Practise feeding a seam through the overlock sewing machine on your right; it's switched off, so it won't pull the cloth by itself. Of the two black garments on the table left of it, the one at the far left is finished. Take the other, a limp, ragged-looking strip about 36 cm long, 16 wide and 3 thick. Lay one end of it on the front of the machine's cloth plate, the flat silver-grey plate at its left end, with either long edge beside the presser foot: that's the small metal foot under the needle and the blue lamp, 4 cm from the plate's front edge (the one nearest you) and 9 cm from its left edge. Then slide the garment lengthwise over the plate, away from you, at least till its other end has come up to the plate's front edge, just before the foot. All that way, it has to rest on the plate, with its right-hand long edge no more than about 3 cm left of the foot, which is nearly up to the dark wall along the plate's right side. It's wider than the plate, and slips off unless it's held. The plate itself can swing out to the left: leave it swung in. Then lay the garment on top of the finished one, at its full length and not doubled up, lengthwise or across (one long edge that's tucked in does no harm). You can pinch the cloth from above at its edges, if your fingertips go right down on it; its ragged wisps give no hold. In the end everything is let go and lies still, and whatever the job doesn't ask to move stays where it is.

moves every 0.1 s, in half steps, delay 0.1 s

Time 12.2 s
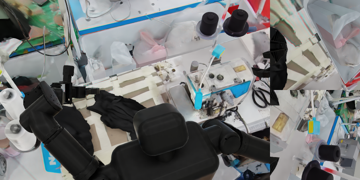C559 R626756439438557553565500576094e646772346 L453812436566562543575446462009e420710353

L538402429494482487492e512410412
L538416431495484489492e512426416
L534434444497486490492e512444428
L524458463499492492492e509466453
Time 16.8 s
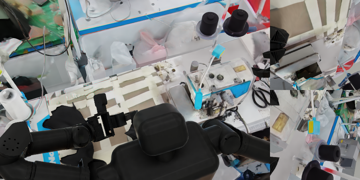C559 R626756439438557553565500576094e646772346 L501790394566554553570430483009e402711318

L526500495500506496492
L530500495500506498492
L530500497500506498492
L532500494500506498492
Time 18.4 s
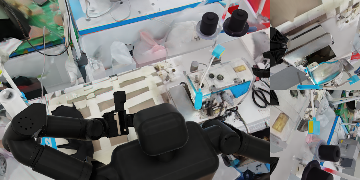C559 R626756439438557553565500576094e646772346 L522789390577552538563428472009e409710337

L528496501500512500492e509506525
L528496501500510500492
L524496501500508498492
L526496499500512498492
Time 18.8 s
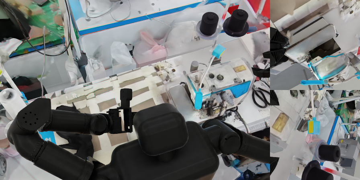C559 R626756439438557553565500576094e646772346 L528788389579552532560428466009e412710342

L528496501502514500492
L529494503502514502492
L529494503500514500492
L529494503502514500492
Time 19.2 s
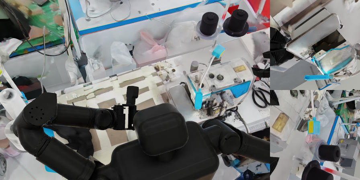C559 R626756439438557553565500576094e646772346 L533787388582552524557428460009e416708346

L517496504502506500492
L519496504502508500492
L525496503500514500492
L529494503502516502492
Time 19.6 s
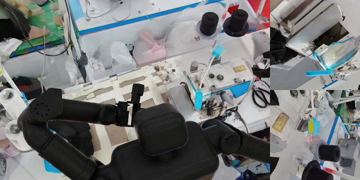C559 R626756439438557553565500576094e646772346 L538787388584552517554428455009e419707350

L529494505502516502492
L525494503502512500492
L525494507502512500492
L527496505502516502492
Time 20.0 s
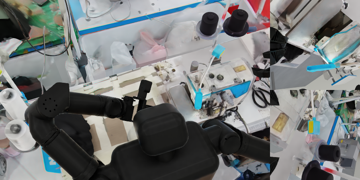C559 R626756439438557553565500576094e646772346 L543786387585553509549429449009e425705354

L529496509504518502492
L529494509504518502492
L521496508502510502492
L521500512504510502492
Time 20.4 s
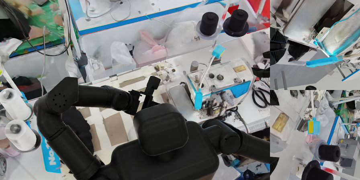C559 R626756439438557553565500576094e646772346 L548785388584554499544431443009e432704359

L524502513506514501492e521516526
L528502515506516501492e524520529
L528502515504514502492
L526506515506512503492
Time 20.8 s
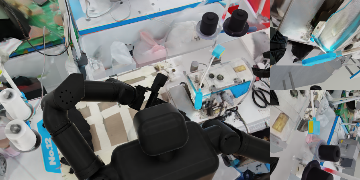C559 R626756439438557553565500576094e646772346 L553786389583556492539434436009e436706363

L522512520508510503492
L520512518508508503492e513530525
L520512516506508503492e507536525
L515504510
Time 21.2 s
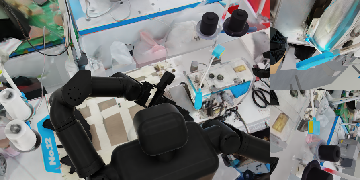C559 R626756439438557553565500576094e646772346 L557789392580559489536439430009e442708367

L512506513504502500492
L510512513506502501492
L512514513506502501492e500530516
L510514513506502503492e496534517
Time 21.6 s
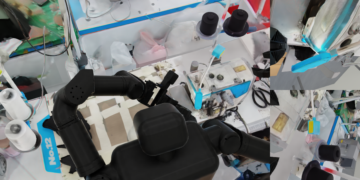C559 R626756439438557553565500576094e646772346 L559791393579560489534441427009e443711370

L510510513504502502492
L508508513506502501492
L505508511
L505508509504500500492e495528509
